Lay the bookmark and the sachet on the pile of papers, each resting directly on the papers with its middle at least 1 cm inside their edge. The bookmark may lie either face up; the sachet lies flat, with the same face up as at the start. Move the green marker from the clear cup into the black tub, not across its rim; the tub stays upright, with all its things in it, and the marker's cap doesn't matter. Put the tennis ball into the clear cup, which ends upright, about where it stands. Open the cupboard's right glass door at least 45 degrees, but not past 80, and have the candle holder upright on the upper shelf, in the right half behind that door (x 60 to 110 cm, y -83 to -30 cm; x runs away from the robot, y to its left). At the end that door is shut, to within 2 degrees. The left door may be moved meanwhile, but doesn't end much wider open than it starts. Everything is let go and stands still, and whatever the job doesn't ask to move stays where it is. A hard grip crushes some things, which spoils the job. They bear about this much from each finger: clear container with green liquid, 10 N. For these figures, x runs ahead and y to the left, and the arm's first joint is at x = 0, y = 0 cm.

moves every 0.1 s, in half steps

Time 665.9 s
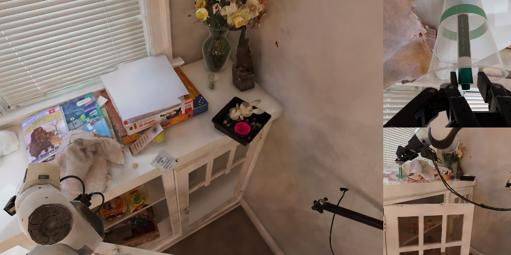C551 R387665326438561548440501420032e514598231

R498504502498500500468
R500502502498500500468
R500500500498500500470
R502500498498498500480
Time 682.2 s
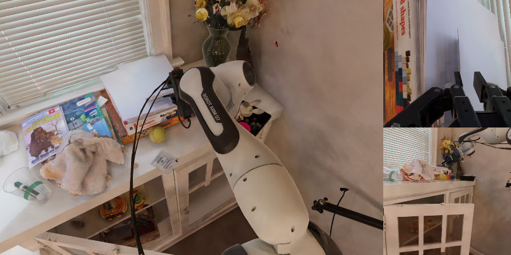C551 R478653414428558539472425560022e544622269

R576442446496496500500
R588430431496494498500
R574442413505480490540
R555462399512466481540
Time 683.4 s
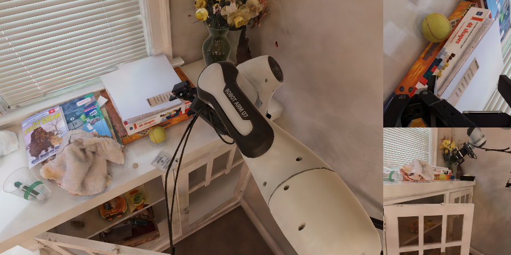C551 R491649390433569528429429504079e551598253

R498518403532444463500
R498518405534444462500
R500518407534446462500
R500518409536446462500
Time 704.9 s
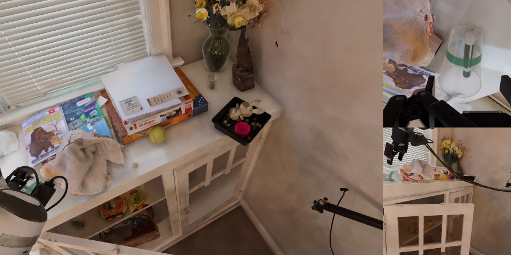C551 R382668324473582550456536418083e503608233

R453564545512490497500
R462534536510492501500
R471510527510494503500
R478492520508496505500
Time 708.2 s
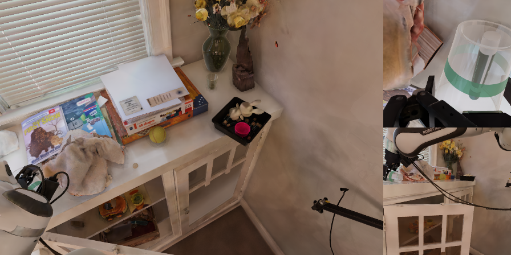C551 R372686337473580554461542418083e493634240

R504508500492500499500
R506506499492500499500
R506506499492500499500
R506506499492500499500
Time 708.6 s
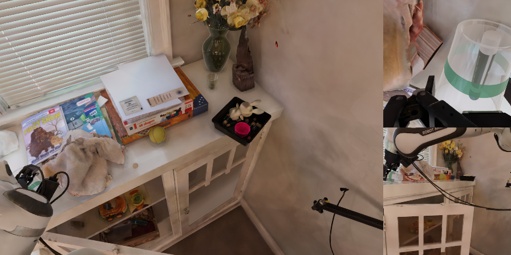C551 R372686337473580554460542418083e492635241

R506506499492500499500
R504506498494500499500
R502504498
hold
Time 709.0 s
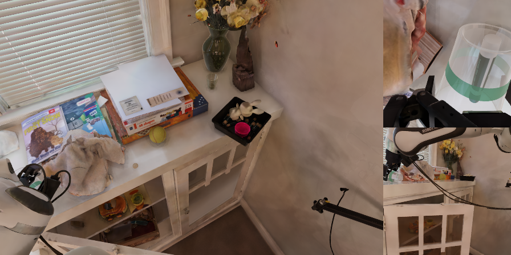C551 R373687337473582551461539417083e493636241

hold
hold
hold
hold
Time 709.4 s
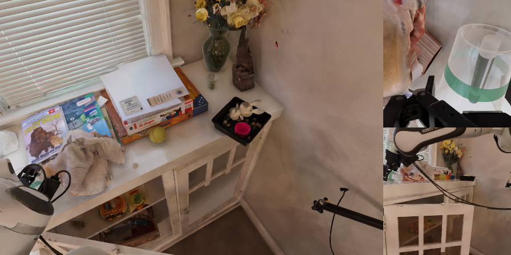C551 R373687337473582551461539417083e493636241

hold
hold
hold
hold
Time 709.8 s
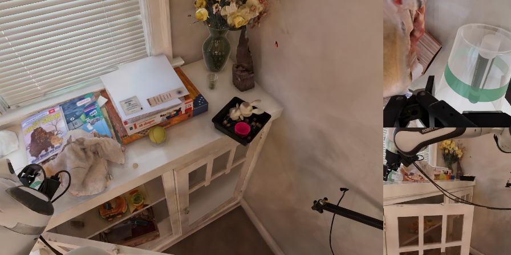C551 R373687337473582551461539417083e493636241

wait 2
R496500502500502502500
R492502503497502506500
R489502505497504510500
R487504507495504511500
R485502508496506514500
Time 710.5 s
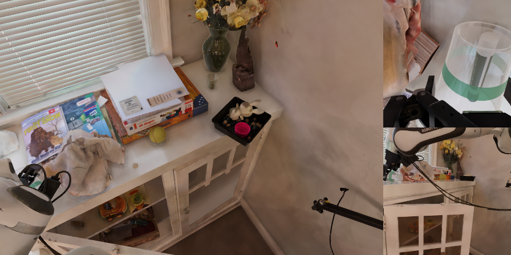C551 R372687337471582550459536416083e492638242

R485500510496508514500
R483500512498510514500
R483500512501510512500
R483500510503508510500
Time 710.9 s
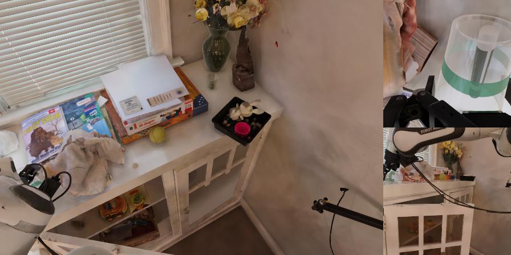C551 R370687338469581550456534417083e492641242

R485502510503506508500
R487500509503504508500
R487498509501504508500
R489496507501504506500e494542501
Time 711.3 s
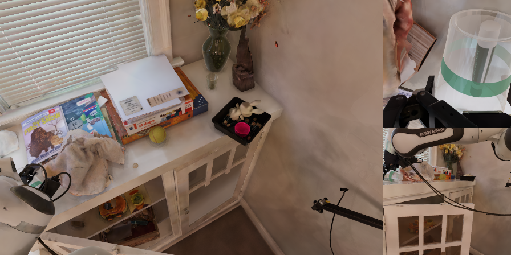C551 R369688338468580550455534417083e491644242

R491496507501504506500
R493500505
R496500504
hold
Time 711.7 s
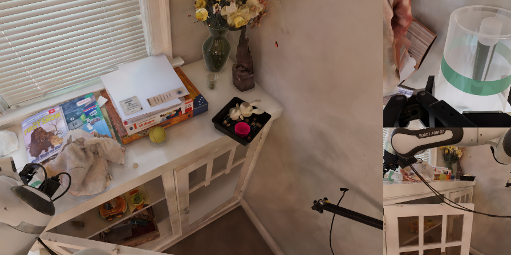C551 R368687339467579551453533418083e491648243

hold
hold
hold
hold
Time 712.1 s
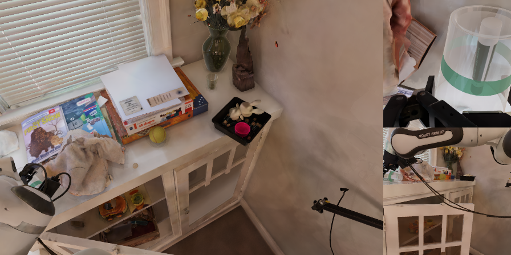C551 R368687339466579551453533418083e491649243

hold
hold
hold
hold
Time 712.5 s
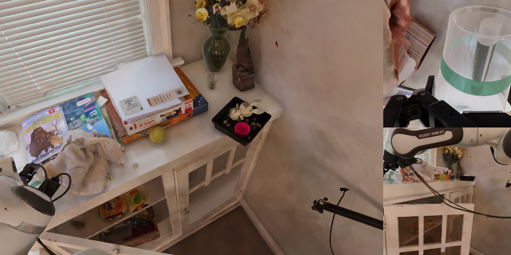C551 R368687339466579551452532418083e491649243

hold
R500498500
R500494500502502502500
R500492500
R502488498504502504500
R504482498506502505500e513422495
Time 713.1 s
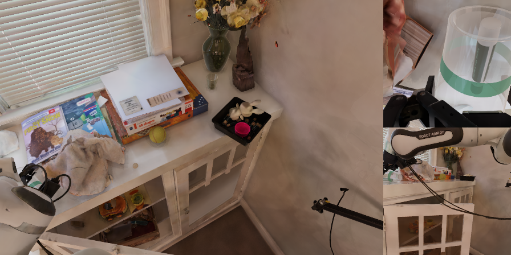C551 R367687339465578551451531419083e491648243

R508478497506500505500
R513476493
R517474494504500502500
R517474494504500502500
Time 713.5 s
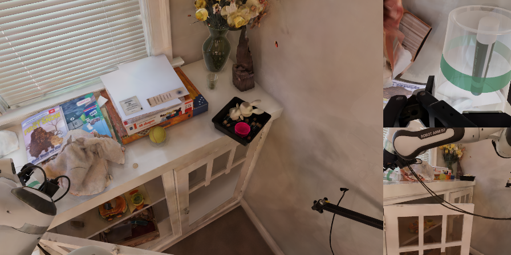C551 R366685339463576553449531419083e492641242

R517476494504500504500
R517484494
R517490494
R517492496
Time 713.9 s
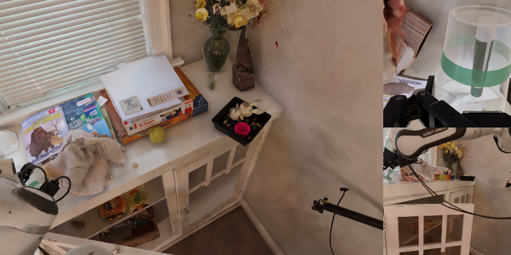C551 R366683338461575553448530420083e493636242

R514492498
R514492498
R512492499
R514498498
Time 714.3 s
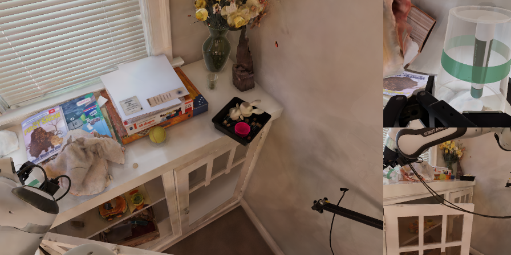C551 R367680338460574554448531420083e494634242

R513510495
R511520495
R507522495
R502518498
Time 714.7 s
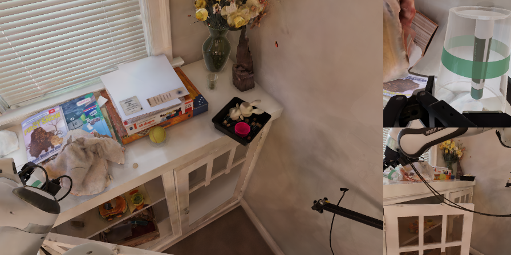C551 R368681338461574554449531420083e495631241

R500510500
hold
R498496502
R498496502
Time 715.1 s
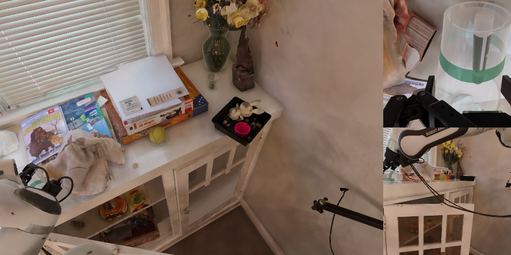C551 R369683337461575554449531420083e495631241

R498496502
R498498502
hold
hold
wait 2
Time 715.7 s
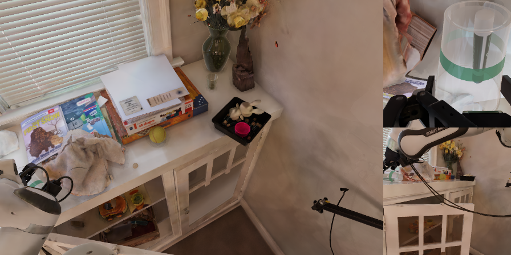C551 R369682337461575554449531420083e495630241

hold
hold
hold
hold
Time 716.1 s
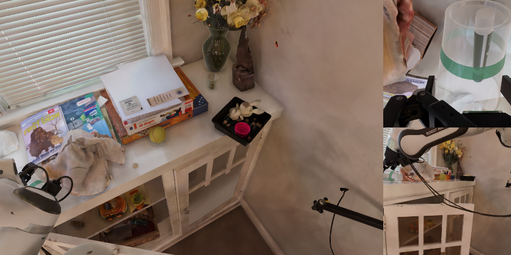C551 R368682338461575554449531420083e495630241

hold
hold
hold
hold
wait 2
